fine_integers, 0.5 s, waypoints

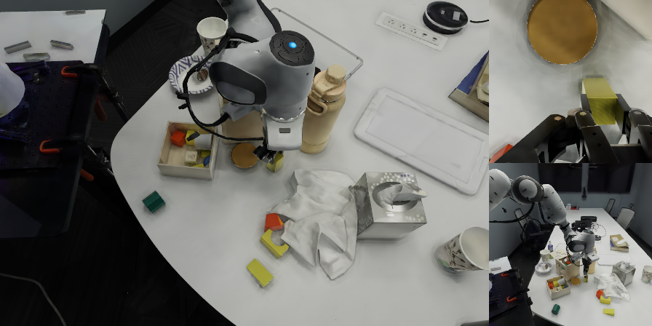R 632 -109 60, 1 0 -100, 75 66 0, 29. Camera 538 -476 745, 2 45 -89, 100 -5 0
63204,-10860,5954,12899,28562,15,2852

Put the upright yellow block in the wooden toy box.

60572,-7160,20900,15024,27583,0,44
